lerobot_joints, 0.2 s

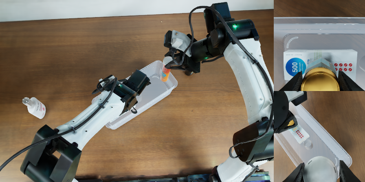R joints 6 105 104 -75 -43 -67, 374 -93 256, 10 69 -71, 99 -16 -1, 36. L joints -38 101 69 -52 -18 -69, 298 85 85, 28 18 -94, 52 -85 -1, 39. Camera 36 25 893, 36 -1 -93, -5 -100 0
{"right_j1.pos": 5.8, "right_j2.pos": 104.8, "right_j3.pos": 103.6, "right_j4.pos": -74.7, "right_j5.pos": -42.5, "right_j6.pos": -67.2, "right_grip.pos": 36, "left_j1.pos": -37.9, "left_j2.pos": 100.6, "left_j3.pos": 69.1, "left_j4.pos": -52.1, "left_j5.pos": -17.9, "left_j6.pos": -68.5, "left_grip.pos": 39}

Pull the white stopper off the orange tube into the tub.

{"right_j1.pos": 7.0, "right_j2.pos": 101.9, "right_j3.pos": 100.7, "right_j4.pos": -72.7, "right_j5.pos": -42.4, "right_j6.pos": -65.3, "right_grip.pos": 0, "left_j1.pos": -37.9, "left_j2.pos": 100.8, "left_j3.pos": 68.7, "left_j4.pos": -50.9, "left_j5.pos": -19.4, "left_j6.pos": -68.8, "left_grip.pos": 0}
